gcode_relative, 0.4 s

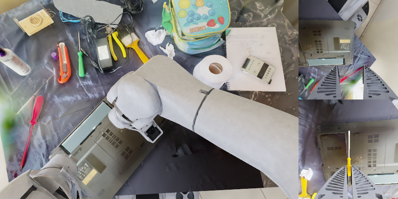R 524 70 92, 14 11 -98, -69 72 -1, 10. L 358 230 209, 11 27 -96, -76 65 10, 70. Camera 378 29 781, 28 -5 -96, -3 -100 4

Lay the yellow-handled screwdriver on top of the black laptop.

T1 G91 G1 X0.7 Y14.4 Z-9.3 A0.1 B-0.1 C2.9 S0.0
T2 G91 G1 X0.0 Y0.0 Z0.0 A0.0 B0.0 C0.0 S71.9
